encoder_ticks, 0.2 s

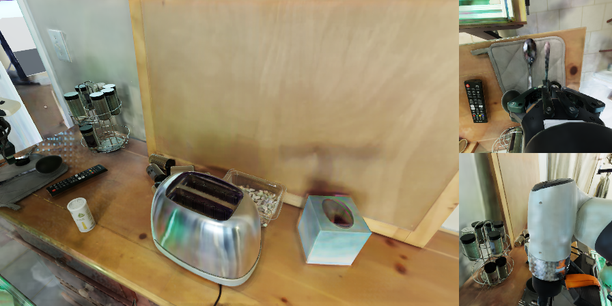R joints 27 -6 22 -148 9 144 46, 293 339 58, 0 5 -100, 7 100 5, 6. Camera 81 -555 536, 74 34 -57, 45 -89 5
2353,1984,2301,367,2151,3683,2575,6

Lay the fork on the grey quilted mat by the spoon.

2356,1982,2302,345,2166,3703,2582,0
